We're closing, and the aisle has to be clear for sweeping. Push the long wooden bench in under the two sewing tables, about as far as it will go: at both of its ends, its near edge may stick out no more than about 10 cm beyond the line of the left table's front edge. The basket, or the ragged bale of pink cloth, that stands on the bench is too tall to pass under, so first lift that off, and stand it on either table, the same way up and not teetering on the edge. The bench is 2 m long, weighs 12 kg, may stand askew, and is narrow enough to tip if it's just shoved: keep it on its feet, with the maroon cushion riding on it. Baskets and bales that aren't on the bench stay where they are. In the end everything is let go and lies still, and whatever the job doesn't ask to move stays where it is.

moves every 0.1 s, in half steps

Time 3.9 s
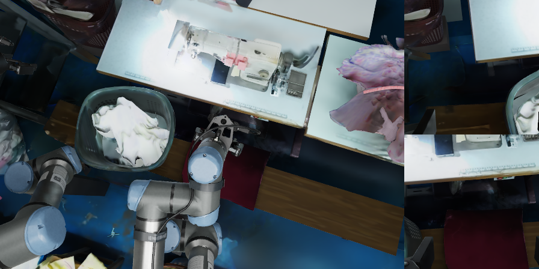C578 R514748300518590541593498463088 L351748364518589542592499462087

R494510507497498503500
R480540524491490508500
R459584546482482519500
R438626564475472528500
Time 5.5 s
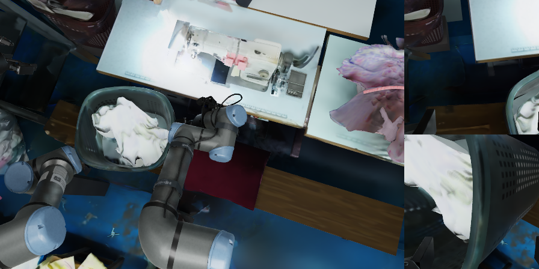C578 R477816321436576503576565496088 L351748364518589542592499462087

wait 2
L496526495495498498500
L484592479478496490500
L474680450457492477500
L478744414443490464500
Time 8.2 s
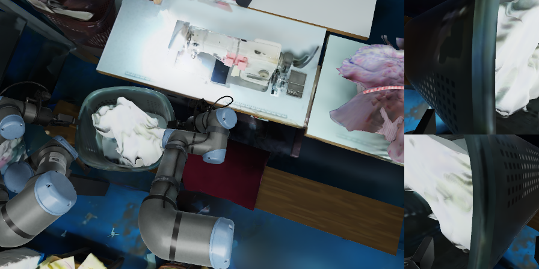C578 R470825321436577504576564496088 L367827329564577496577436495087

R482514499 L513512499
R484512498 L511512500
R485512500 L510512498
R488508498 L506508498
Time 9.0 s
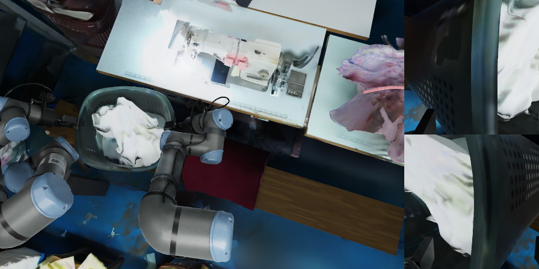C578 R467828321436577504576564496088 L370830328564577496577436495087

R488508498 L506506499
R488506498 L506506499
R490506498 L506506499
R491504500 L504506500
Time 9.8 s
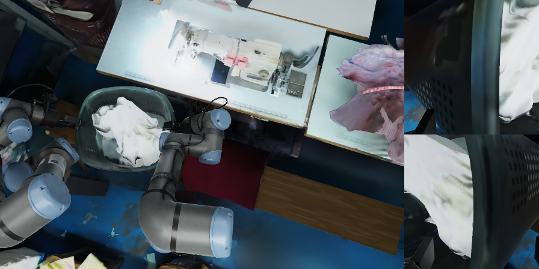C578 R465830321436577504576564496088 L371832328564577496577436495087

R490504498 L504506500
R493504499 L506506499
R491506500 L504504498
R491506500 L504504498
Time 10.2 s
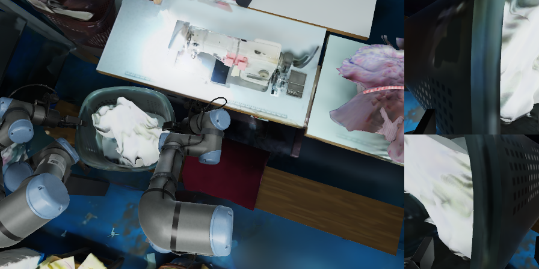C578 R465831322436577504576564496088 L372833328564577496577436495087

R490506498 L504504498
R492502497 L504504500
R495502498
R495500498
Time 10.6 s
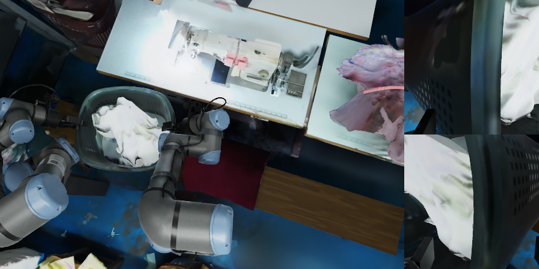C578 R464831321436577504576564496088 L372833328564577496577436495087

R495500498
R495500498
R496500500
hold
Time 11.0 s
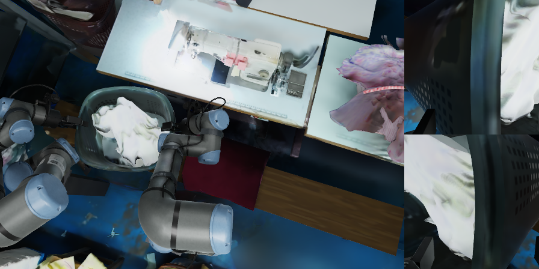C578 R464831321436576503576564496088 L373833328564577496577436495087

hold
R500500500500500500460 L500500500500500500460
R500500500500500500460 L500500500500500500460
R500500500500500500460 L500500500500500500460
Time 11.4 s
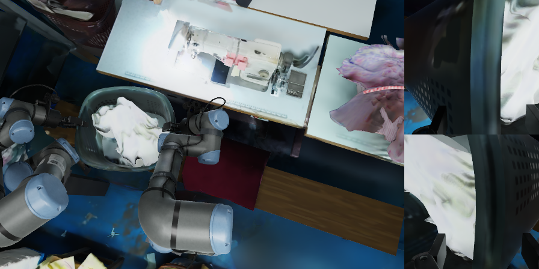C578 R464831321436576503576564496061 L373833328564577496577436495063

R500500500500500500460 L500500500500500500460
R500500500500500500460 L500500500500500500460
R500500500500500500460 L500500500500500500460
R500500500500500500472 L500500500500500500470
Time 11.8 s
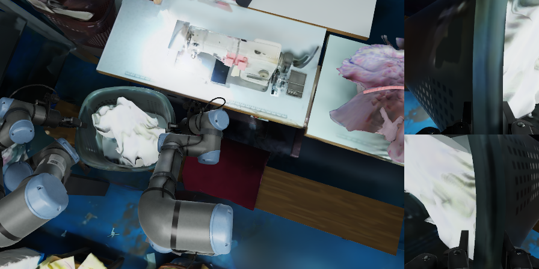C578 R464831321436576503576564496028 L372833328564577496577436494027

R500500500500500500472 L502498499499500498473
R500500500500500500472 L502498499499500498473
L502498499499500498473
hold
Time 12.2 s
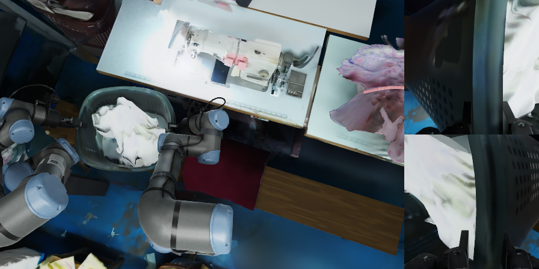C578 R464831321436577503576564496028 L372833328564577495577436494027

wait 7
R501490508 L503490507
R505482515 L506480515
R505476522 L508476525
R507480521 L510480528500502500490
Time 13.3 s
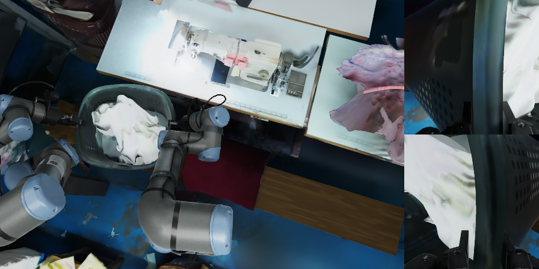C578 R464829324436577503577564496028 L373831331564577495577436495027

R508482523 L511482530
R507482521503502501490 L510482528
R505482522501504502490 L508482529501502497490
R506482519 L508484529
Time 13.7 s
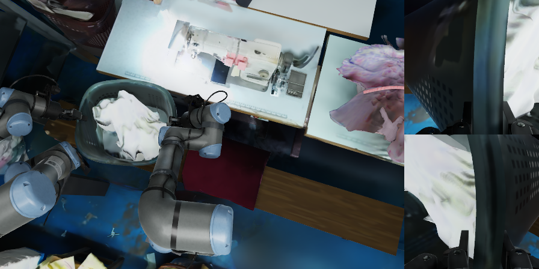C578 R465826327436577504577564495028 L374828336564577494577436494027

R506480524500504500490 L509482531501504497490
R507482521 L511482530
R505486517 L509484526
R504480514501502502490 L507480521500502500490
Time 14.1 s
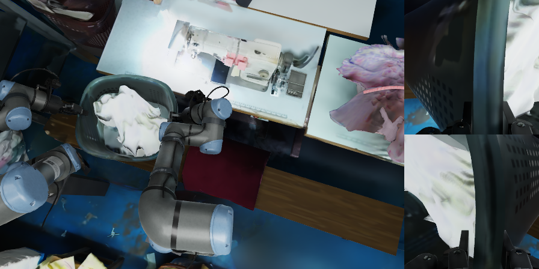C578 R467824330437577505577564494028 L375826340564577493576436492026

R502476510 L503474518
R500468511501504502490 L504468520
R500466511 L503468518500502500490
R502466510500504500490 L504468520502504499490
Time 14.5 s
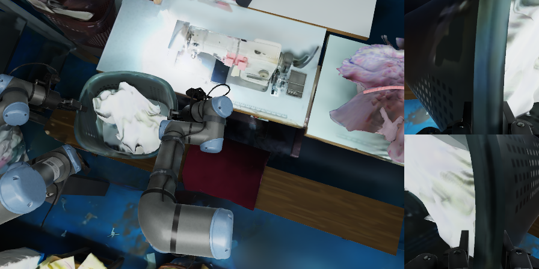C578 R467819332436577506576564492028 L376821343563577492577436491026

R502468510500504500490 L505468517
R501466506 L504468514
R498464505 L503464512500502500490
R496462502503502501490 L501464508
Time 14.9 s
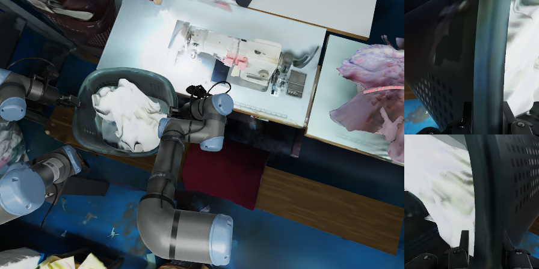C578 R467814333437577507576564491028 L376816345563577491576436490026

R496464502 L500464509500504500490
R496464500 L499464507
R494464501501502502490 L500462509
R494462501 L500464509
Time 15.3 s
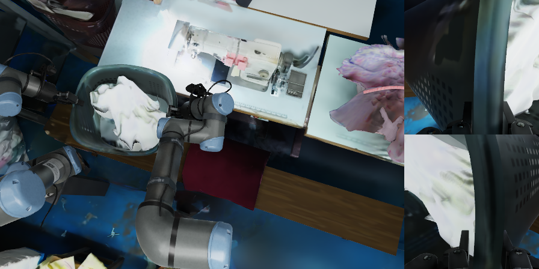C578 R467808332436577508576564490028 L376810346563577490576436489026

R494470502 L499472507
R496470502500502500490 L499472507502502499490
R496468502 L499468507
R494462501 L500462509502504499490
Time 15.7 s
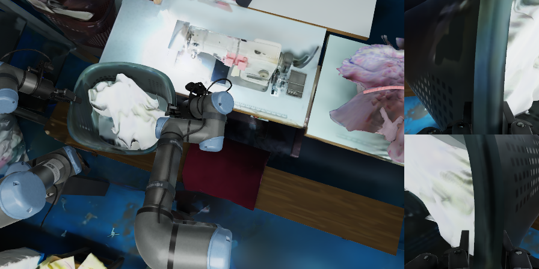C578 R466803332437577508576564489027 L376805347563577489576436488026

R496464500502502499490 L499464507
R496464500 L500464509
R496462500 L499464507500502500490
R494462502501502502490 L499462507
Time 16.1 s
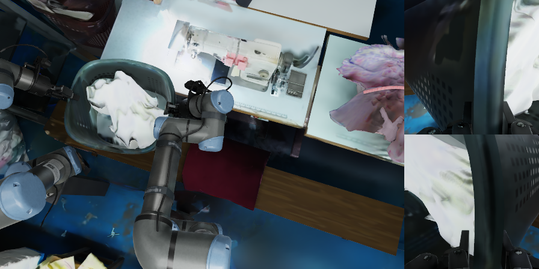C578 R466797332437577509576564488027 L375799348563577488576436487026

R496470502 L499470507
R496472502 L501472506502502499490
R496468500 L501470506
R496462500500502500490 L499464507502504499490
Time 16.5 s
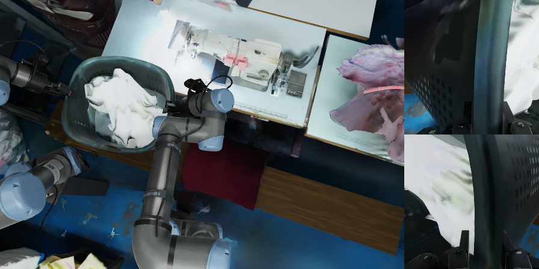C578 R465792332437577510576564487027 L375794349563576488575436487026

R494462501 L499462507
R494462502502504499490 L500462509
R496464502 L501464506500502500490
R496462500 L501464506
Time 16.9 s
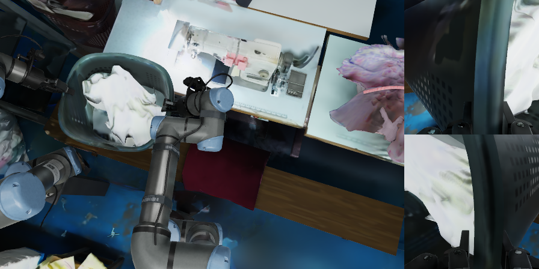C578 R465786332437577511576564486027 L375788350563576487575436485026

R496470500 L500472504
R496470500501502502490 L499472507502502499490
R496470500 L499470507
R494462501 L500462509503504501490
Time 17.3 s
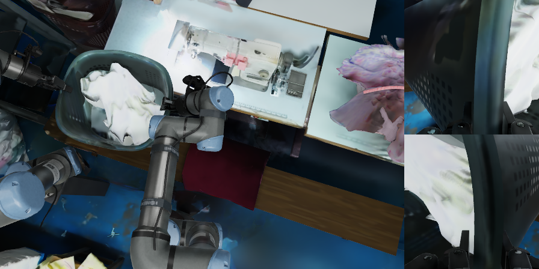C578 R464782332437577512575564485027 L375783351563576486575435485026

R496462500 L501464506
R496462502502502499490 L500464509
R496462500 L499464507500502500490
R494462501 L499462507
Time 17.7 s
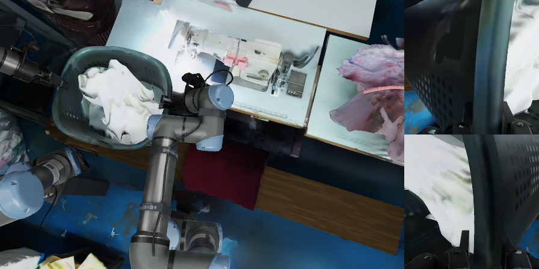C578 R464776332437577513575564484027 L374777352562577485575436483025

R496472500 L500472504
R496472502500502500490 L500472504500502500490
R496470500 L501470506
R496462500 L501462506502504499490
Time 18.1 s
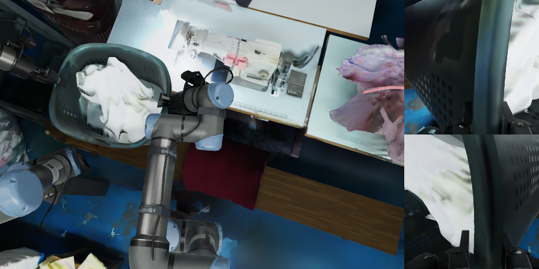C578 R463771331438577513575564483027 L374772353562577484575436483025

R496464500501502502490 L501464506
R494462501 L500464509
R494462501501504502490 L500464509500502500490
R496462500 L501464506
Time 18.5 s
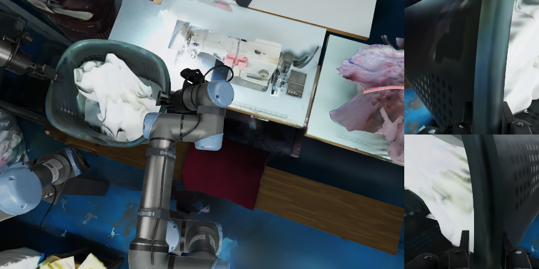C578 R463766331437577514575564482027 L374767354562577484574436482025

R496470500 L500472504
R495472504 L500474509502502499490
R492472508502502499490 L497472514
R491466510 L497468519502504499490
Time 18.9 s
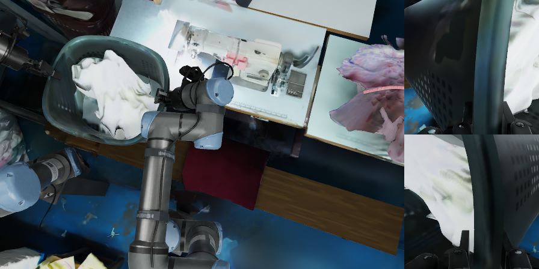C578 R462760332438577515574564481027 L373762356562577483574436481025

R491468510 L497468519
R492468512502502499490 L497468519
R490470513 L495468519500502500490
R491470510 L497468519500504500490
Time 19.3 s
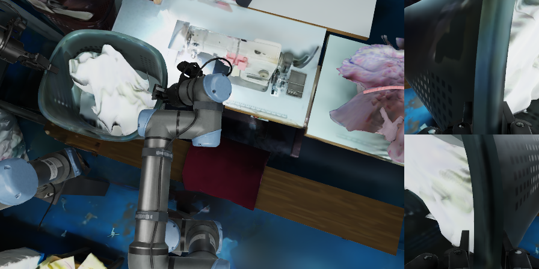C578 R461755334438577516574564480027 L373757359562576482574435480025

R493474509501502502490 L499474513
R492480517 L497480519
R489486524 L492486523
R487484532 L491486530
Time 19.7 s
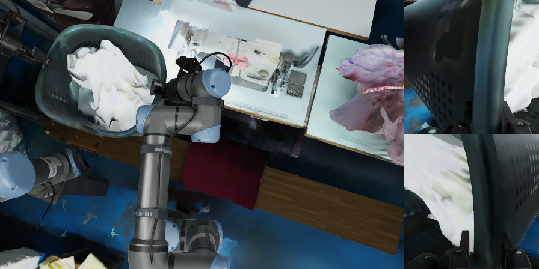C578 R460752337438577517574564479027 L372754363562576481573435479025

R487486532 L491486530
R488486533 L492486532
R488486533 L492486532
R489486531 L492486532
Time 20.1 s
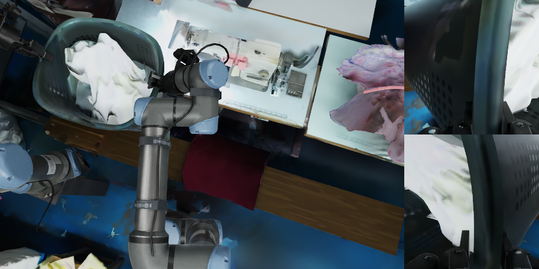C578 R458751342438577516574564479027 L370753368562576481573435479025

R492490521 L493490520
R492494521 L494494522
R491496526 L493496525
R489496535 L491496534
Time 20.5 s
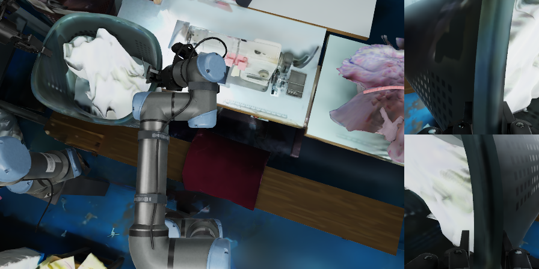C578 R456750347438577516574564479027 L369752373562576481573435479025

R489496535 L493496534
R488498533 L493496534
R488496533 L490496533
R488496533 L490496533
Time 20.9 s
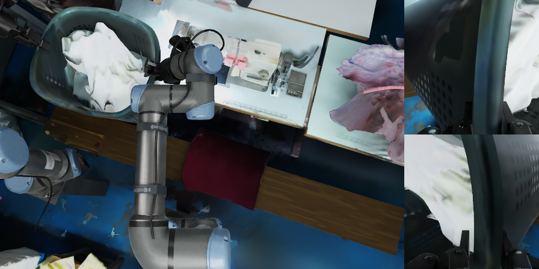C578 R455750352438577517574564479027 L367752378562576481573435479025

R491496526 L495496524
R491498526 L495496524
R492498527 L494496527
R491498534 L493496534
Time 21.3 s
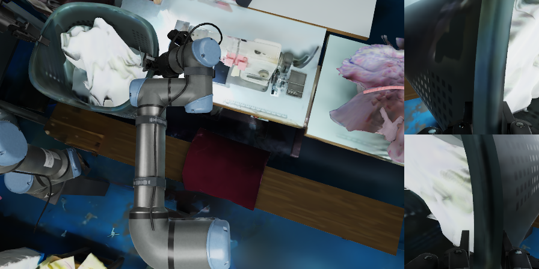C578 R454750356438576516574564479027 L366752382562576481573435479025

R491496534 L494496535
R491496534 L495496533
R491496534 L494496535
R490498533 L493496534
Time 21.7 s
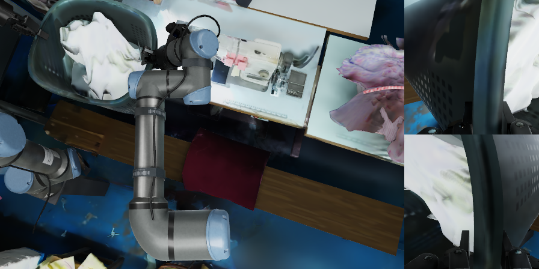C578 R452750363438577516574564479027 L364752389562576481573435479025

R493498525 L496496526
R495498524 L498496525
R499496527 L501496528
R500496535 L502496534
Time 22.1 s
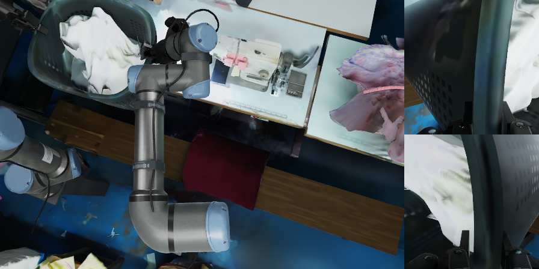C578 R451750368438576517574564479027 L363752394562576481573435479025

R500498535 L502496534
R500498535 L502496534
R500498535 L502496536
R500498535 L502496534
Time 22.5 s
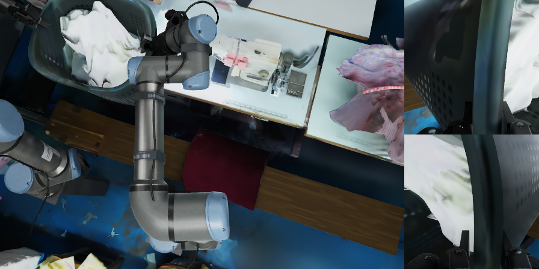C578 R451751374438577517574564479027 L363753400562576481573435479025

R500496524 L502496525
R503496523 L506496524
R507498525 L509496526
R508498534 L511494535
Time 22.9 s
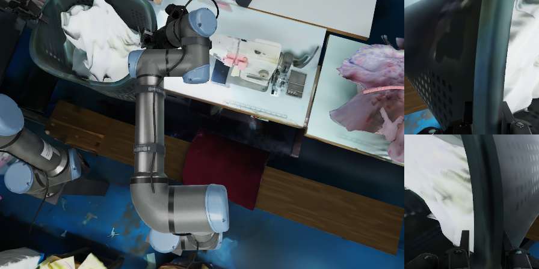C578 R452751378438577516574564479027 L364753404562576481574436479025

R510496533 L512494534
R510496533 L512494532
R511498535 L513496531
R511498535 L512496532
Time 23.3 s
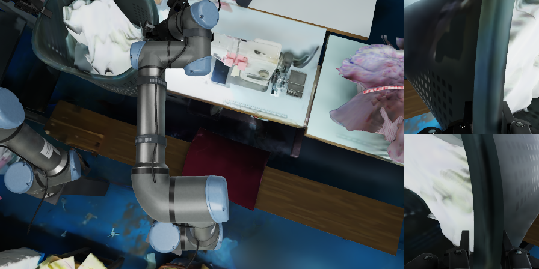C578 R453751384438577516574564480027 L365753410562576481574436479025

R508498525 L510496524
R508496523 L510494524
R508496525 L511494526
R512496532 L514494533
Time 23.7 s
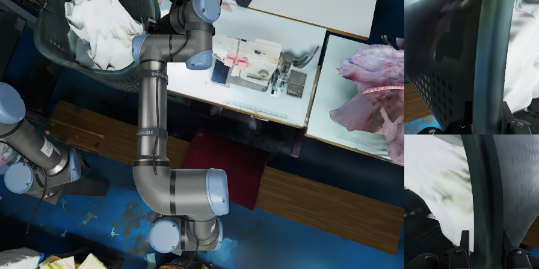C578 R454751389438577516574564479027 L366753415562576481574436479025

R512496534 L514496533
R512496534 L514496533
R512496534 L514496533
R512496532 L513494531
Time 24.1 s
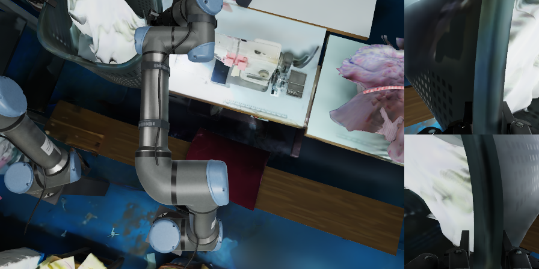C578 R456751395438577516574564479027 L368753421562576481574436479025

R508496523 L510494524
R508496523 L510494524
R509498526 L511496526
R512496534 L514496533
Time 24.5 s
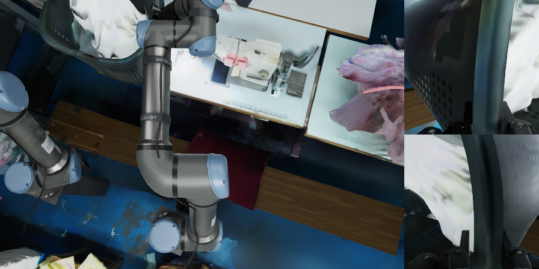C578 R457751399438577516574564480027 L370753425562576481574436479025

R512496532 L513496531
R512496532 L513494531
R512496532 L513494531
R511496530 L513494529
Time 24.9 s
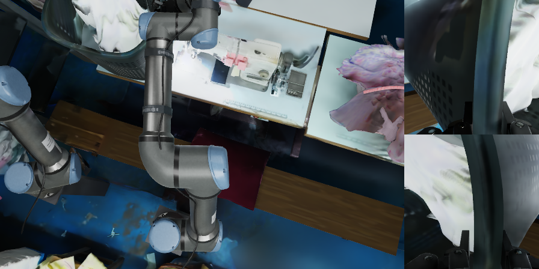C578 R459751404438577516574564480027 L371753430562576481574436479025

R510496524 L512496523
R509500520 L509498520
R509502520 L511502519
R509504520 L511502519
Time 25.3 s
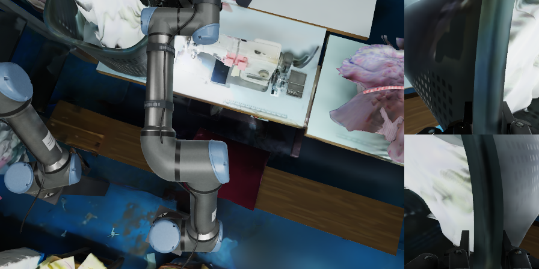C578 R460752409438577516574564479027 L372754435562576481574436479025

R508502518 L510502518
R507502517 L509500516
R506500515 L508500514
R506500513 L508498514
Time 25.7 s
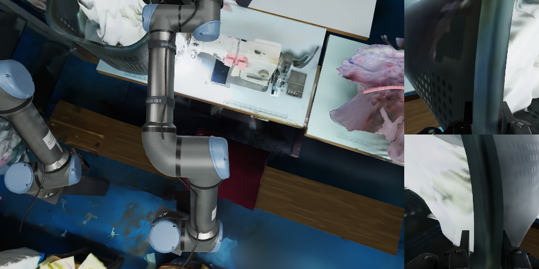C578 R461753411438577516574564479027 L373755437562576481574436479025

R506500513 L507498512
R505500511 L507498512
R506500508 L508498508
R504500505 L506498504
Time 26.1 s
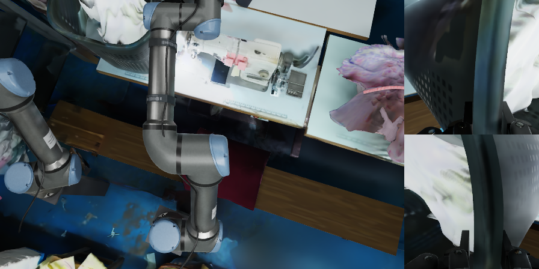C578 R461754413438577516574564479027 L374756439562576481574436479025

R503502503 L505500502
R503504501 L504502500
R503504501 L504502500
R503504501 L504502500
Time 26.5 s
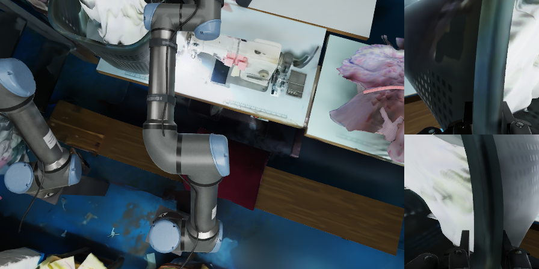C578 R462755413438577516574564479027 L374757439562576481573435479025

R503500501 L504498500
L504498498
R502502499 L504500498
R502504499 L504502498
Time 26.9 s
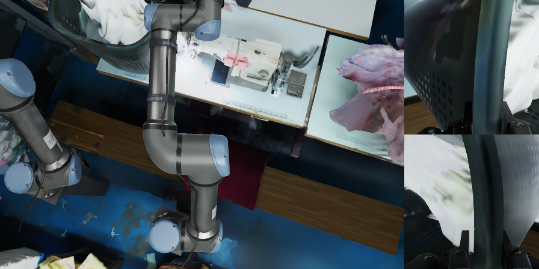C578 R462756413438577517574564480027 L374758440562576481573435479025

R502506499 L504504498
R502506499 L503504497
R502506499 L503506497
R502508499 L503506497
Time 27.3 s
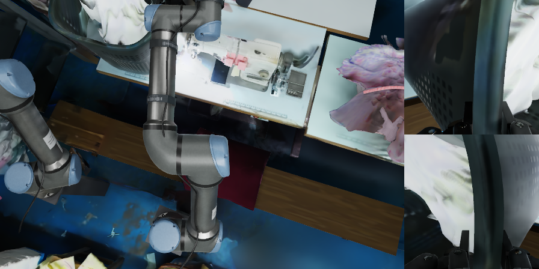C578 R462756413438576517574565480027 L374758440562576482573436479025

R502510499 L501508497
R502508499 L501508497
R502508499 L501506497
R502508499 L501506497
R502508499 L501506497
R502506499 L501506497
R502508499 L501506497
R502508499 L501506497
R502508499 L501506497
R502508499 L501508497
R502508499 L501506497
R502508499 L500508496
R500508500 L500506496
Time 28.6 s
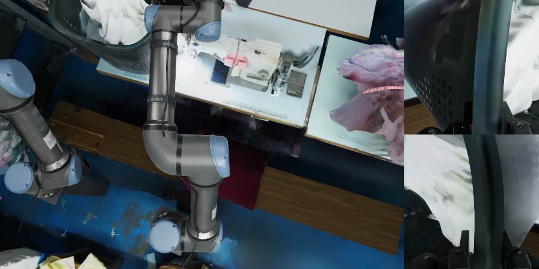C578 R462756413438576517574565480027 L374758440562576482573435478025

R502508499 L500508496
R500508500 L501506497
R502510499 L501508497
R501506502 L501506497
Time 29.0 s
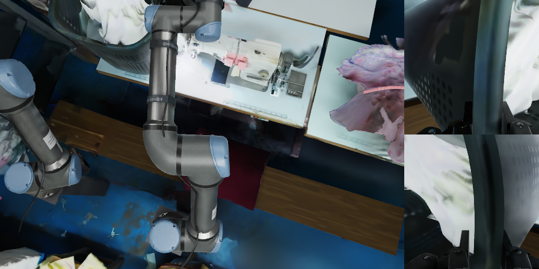C578 R462756413438576517574565480027 L374758440562576482573435478025

R502508499 L500508496
R502508499 L500508496
R502508499 L500506496
R502508499 L500508496
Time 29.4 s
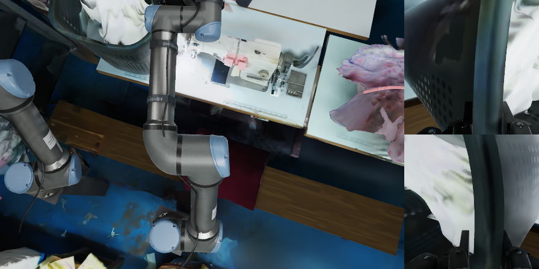C578 R462756413438576517574565480027 L374758440562576482573435478025

R502506499 L500506496
R502508499 L500508496
R502506499 L500506496
R502508499 L500508496
